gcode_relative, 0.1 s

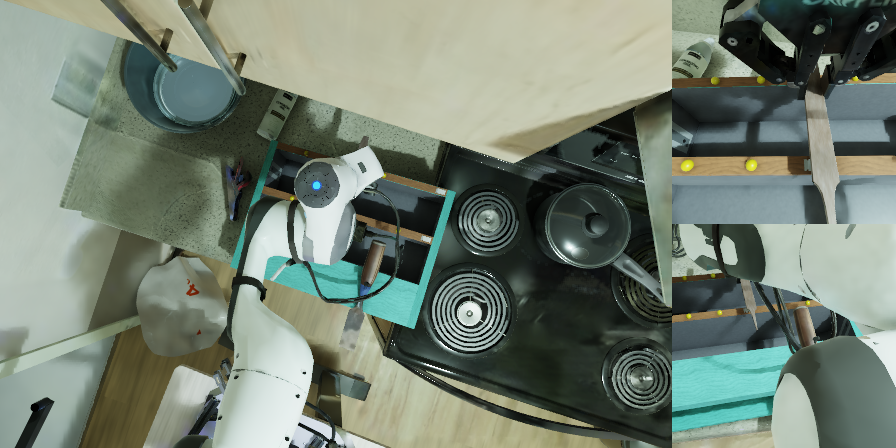R 746 28 167, 22 -12 -97, 7 -99 14, 22. Camera 597 6 1172, 4 2 -100, 35 -94 0

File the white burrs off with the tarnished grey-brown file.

G91 G1 X0.0 Y0.0 Z0.0 A0.0 B0.0 C0.0 S0.0
